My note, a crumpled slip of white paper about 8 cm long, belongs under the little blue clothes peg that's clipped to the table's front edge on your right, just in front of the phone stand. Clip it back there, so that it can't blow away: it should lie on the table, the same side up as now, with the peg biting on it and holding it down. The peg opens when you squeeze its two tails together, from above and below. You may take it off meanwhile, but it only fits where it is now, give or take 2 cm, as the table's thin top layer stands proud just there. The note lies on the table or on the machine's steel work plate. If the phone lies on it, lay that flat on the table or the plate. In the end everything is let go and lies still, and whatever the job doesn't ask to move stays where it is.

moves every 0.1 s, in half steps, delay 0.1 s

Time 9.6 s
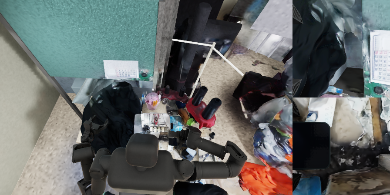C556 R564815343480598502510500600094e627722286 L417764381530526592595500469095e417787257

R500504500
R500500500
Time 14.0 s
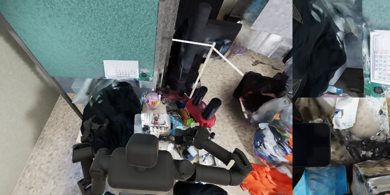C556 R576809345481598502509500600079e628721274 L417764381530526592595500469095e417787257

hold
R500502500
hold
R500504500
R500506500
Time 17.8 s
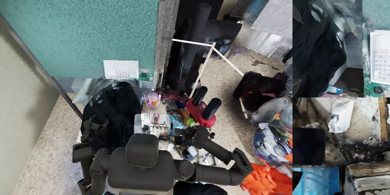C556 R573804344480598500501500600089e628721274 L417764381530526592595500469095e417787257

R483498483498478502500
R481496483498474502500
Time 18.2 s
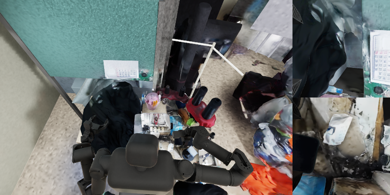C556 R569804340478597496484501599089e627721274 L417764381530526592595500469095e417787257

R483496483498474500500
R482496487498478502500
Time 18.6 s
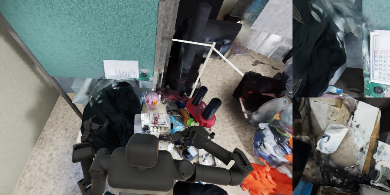C556 R565802337478597490468502595089e628721275 L417764381530526592595500469095e417787257

R484498487498478502500
R484498487498476502500
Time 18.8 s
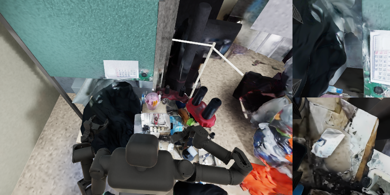C556 R563802335478597488459502591089e628721276 L417764381530526592595500469095e417787257

R481498485498470502500
R488498490498480502500
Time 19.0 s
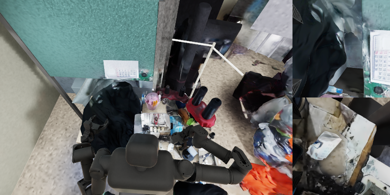C556 R561802333479597485450502586089e628721277 L417764381530526592595500469095e417787257

R488500490498480502481
R484500487498470502481
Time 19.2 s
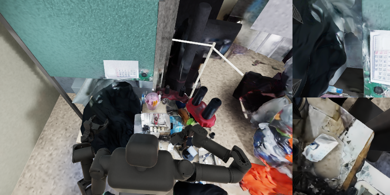C556 R560801332479596483444502583086e627721279 L417764381530526592595500469095e417787257

R481502485496464503484
R484504487496466503493
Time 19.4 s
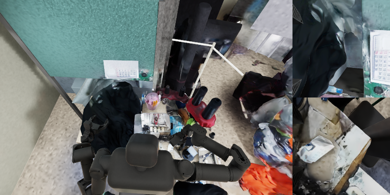C556 R558801331480596480433502574071e627721282 L417764381530526592595500469095e417787257

R491504493498480500500
R493504495498480500500
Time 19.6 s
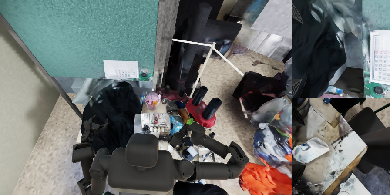C556 R557802330482596477427502568070e627721285 L417764381530526592595500469095e417787257

R488506492498470502500
R493506493498480502500
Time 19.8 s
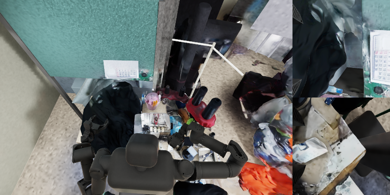C556 R556802329483595475420502560070e627722287 L417764381530526592595500469095e417787257

R493504493498482502500
R491504493496476503500
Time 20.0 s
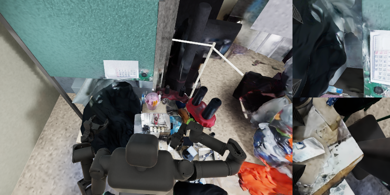C556 R555802328484595474417501555070e626722290 L417764381530526592595500469095e417787257

R491506495498480500500
R493506495498482500500
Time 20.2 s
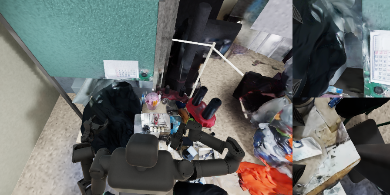C556 R554802328486595472413501549070e626722293 L417764381530526592595500469095e417787257

R492504491498478502500
R493504493498480502500
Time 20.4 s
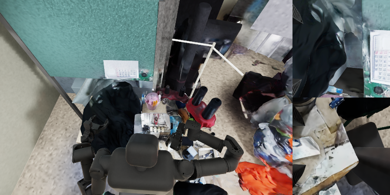C556 R553803327487595470409501541070e625723295 L417764381530526592595500469095e417787257

R495504497498486500500
R498506498498492500500
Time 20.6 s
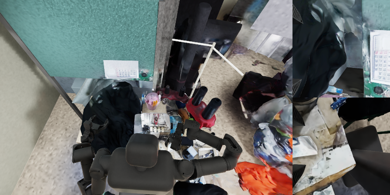C556 R553803327489594469407501536070e625723297 L417764381530526592595500469095e417787257

R498508498498494500500
R498510498
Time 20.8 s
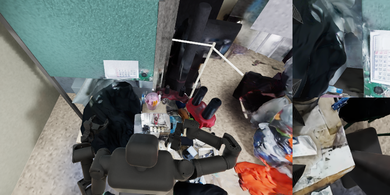C556 R552803327489594468406501534070e624723298 L417764381530526592595500469095e417787257

R498510498500496500500
R499508496500496500500
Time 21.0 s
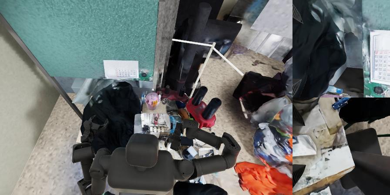C556 R552804327490594468406501533070e624723299 L417764381530526592595500469095e417787257

R497506496500496500500
R498506498500496500500
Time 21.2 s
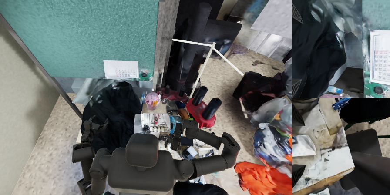C556 R552805326490594468405501532070e624723299 L417764381530526592595500469095e417787257

R498506498498496502500
R498506498
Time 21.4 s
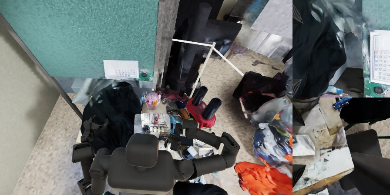C556 R552805326490594468405500530070e624724300 L417764381530526592595500469095e417787257

R498508498500496500500
R498508498
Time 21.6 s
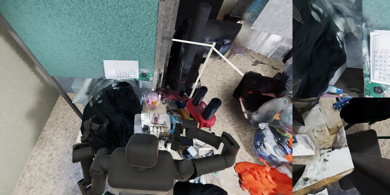C556 R552806326490594468404500529070e623724300 L417764381530526592595500469095e417787257

R498506498498496500500
R498506498
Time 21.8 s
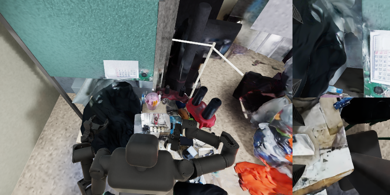C556 R552806326491594468404500528070e623724301 L417764381530526592595500469095e417787257

R498506498498498500500
R500506498500496500500
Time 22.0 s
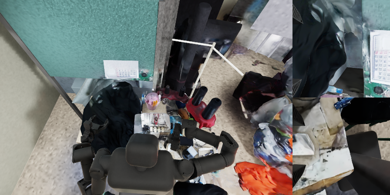C556 R552807326491594467404500527070e623724302 L417764381530526592595500469095e417787257

R500504498
hold
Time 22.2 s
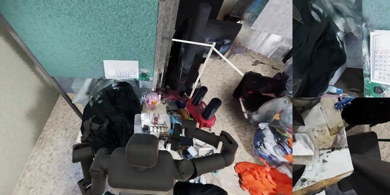C556 R552807326491594467403500526070e623724302 L417764381530526592595500469095e417787257

hold
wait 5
R500502500500500500487
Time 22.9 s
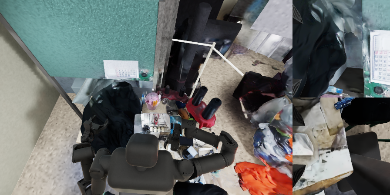C556 R552807326491594467403500526070e623724302 L417764381530526592595500469095e417787257

R500504502500502500487
R502506502500502500490
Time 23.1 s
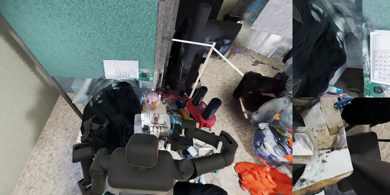C556 R551808326491594467403500526061e623724302 L417764381530526592595500469095e417787257

R504504501
R504504501
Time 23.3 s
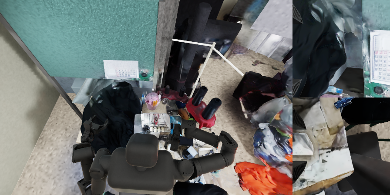C556 R551808326491594467403500526058e623724302 L417764381530526592595500469095e417787257

R505504503
R505506503
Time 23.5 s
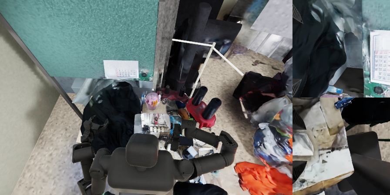C556 R552808326491594467404500526058e623725302 L417764381530526592595500469095e417787257

R503504504
R502504502
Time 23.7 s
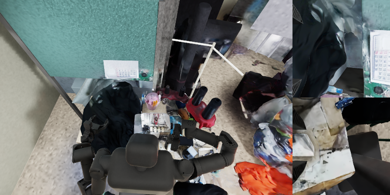C556 R552809326491594467404500526058e623725302 L417764381530526592595500469095e417787257

R502504502
R502506500
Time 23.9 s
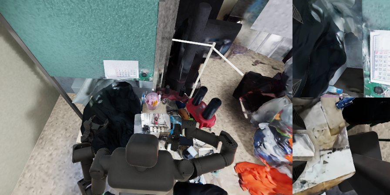C556 R552809326491594467404500526058e623725302 L417764381530526592595500469095e417787257

R500504500
R500504502
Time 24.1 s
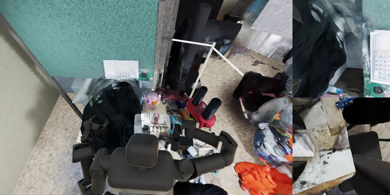C556 R552810326491594467404500526058e623725302 L417764381530526592595500469095e417787257

R500504502
R502506502
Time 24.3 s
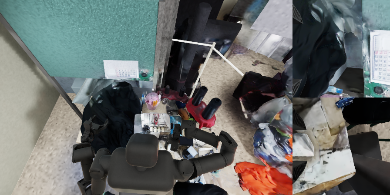C556 R552810326491594467404500526058e623725302 L417764381530526592595500469095e417787257

R502504502
R502506502
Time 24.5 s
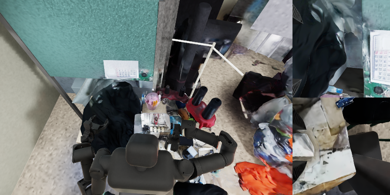C556 R552810326491594467403500526058e623725303 L417764381530526592595500469095e417787257

R500500500
hold
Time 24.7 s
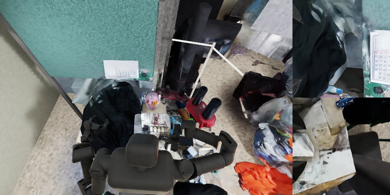C556 R552810326491594467403500526059e623725303 L417764381530526592595500469095e417787257

hold
hold
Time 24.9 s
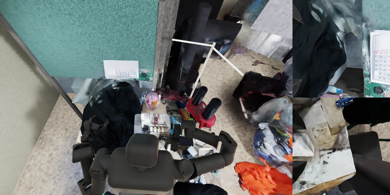C556 R552810326491594467404500526059e623725303 L417764381530526592595500469095e417787257

R500498500500500500477
R500496500500500500477
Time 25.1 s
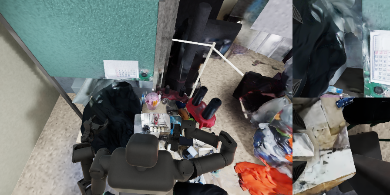C556 R552810326492594467403500526054e623725302 L417764381530526592595500469095e417787257

R498496500500500502481
R500494500500500502492
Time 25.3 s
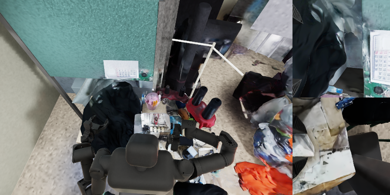C556 R552809326491594467403500526040e623725302 L417764381530526592595500469095e417787257

R500496500500500500495
hold
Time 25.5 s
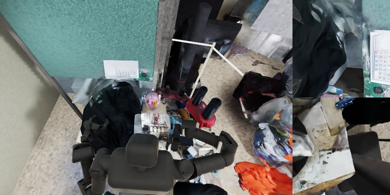C556 R552809326491594467403500526040e623725302 L417764381530526592595500469095e417787257

R500480502
R500462502500500500506
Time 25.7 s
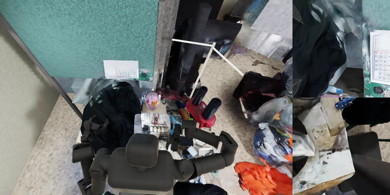C556 R552808326491594467403500526040e623724301 L417764381530526592595500469095e417787257

R499452484502516500500
R498448464502532500500
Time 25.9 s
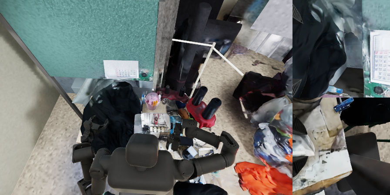C556 R552803325490594468405501531040e624723297 L417764381530526592595500469095e417787257

R498446452500536502500
R498446452500536502500
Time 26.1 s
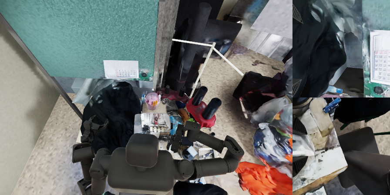C556 R552798320485594469410500544040e626722288 L417764381530526592595500469095e417787257

R497468472502520500500
R497488492
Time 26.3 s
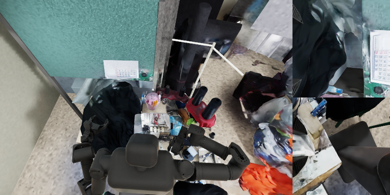C556 R552794316482594471414500552040e627721281 L417764381530526592595500469095e417787257

hold
hold
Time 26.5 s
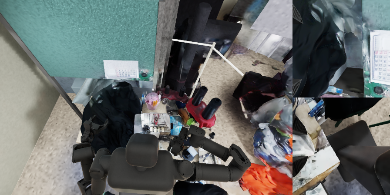C556 R552794316483594471414500551040e627721280 L417764381530526592595500469095e417787257

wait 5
R508508497500508500500e501500482
R522524486500530498500e500504439
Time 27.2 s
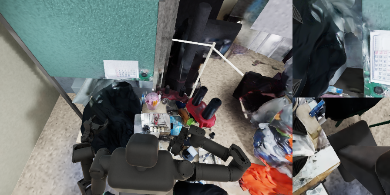C556 R552794316482594472415500553039e627721278 L417764381530526592595500469095e417787257

R533542470497552496500e494510392
R530548460498566498500e481520363
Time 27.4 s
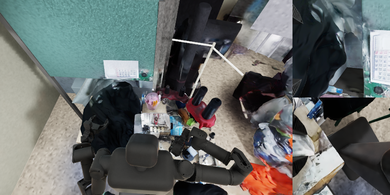C556 R556798314479595475426501568039e627722268 L417764381530526592595500469095e417787257

R516544463498568502500e466528360
R499534470499558506500e460530381
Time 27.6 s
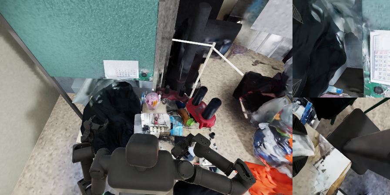C556 R559803310474595481446502584039e624724254 L417764381530526592595500469095e417787257

R493520481501538506500e467522424
R492506491501514504500e484510466
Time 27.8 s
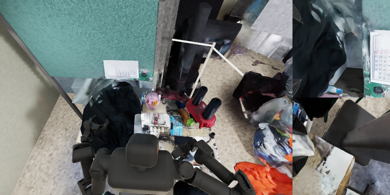C556 R558805309469594486459500591039e621726246 L417764381530526592595500469095e417787257

R497500496
R500500500
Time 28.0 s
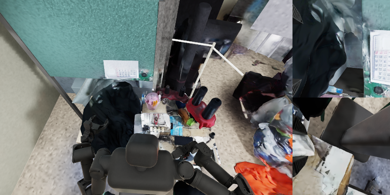C556 R558805308469594487460500592039e620727244 L417764381530526592595500469095e417787257

hold
hold
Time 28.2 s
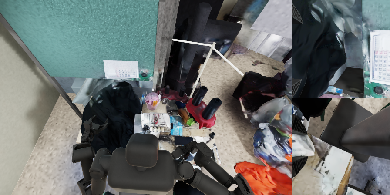C556 R558805308469594487460500592039e620727244 L417764381530526592595500469095e417787257

hold
R500504498
R500504498
R500506498
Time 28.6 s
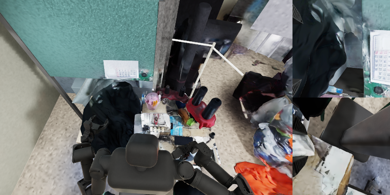C556 R558806308469594487460500592039e620727244 L417764381530526592595500469095e417787257

R500506498
R498506498
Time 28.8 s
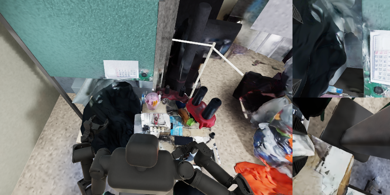C556 R558806308469594487460500592039e620727244 L417764381530526592595500469095e417787257

R498506498
R500506498
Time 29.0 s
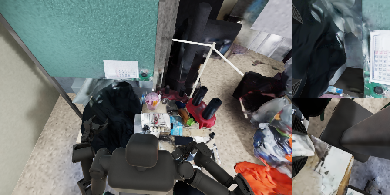C556 R557807308469594487460500592039e620727244 L417764381530526592595500469095e417787257

R502506498
R500506498
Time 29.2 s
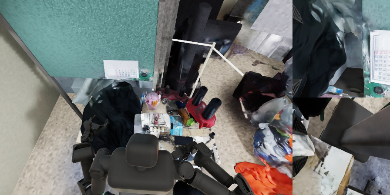C556 R558807308469594487460500592039e620727244 L417764381530526592595500469095e417787257

R500506498
R500504498
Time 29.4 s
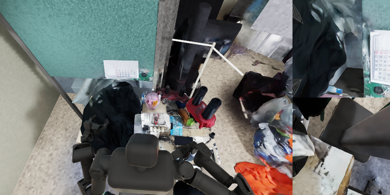C556 R557808308469594487460500592039e620727245 L417764381530526592595500469095e417787257

R500504498
R500506498
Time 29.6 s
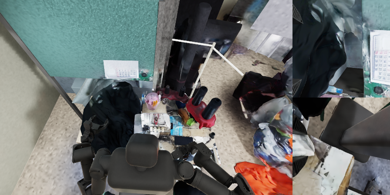C556 R557808308469594487460500592039e620727245 L417764381530526592595500469095e417787257

R500506500
R500506500
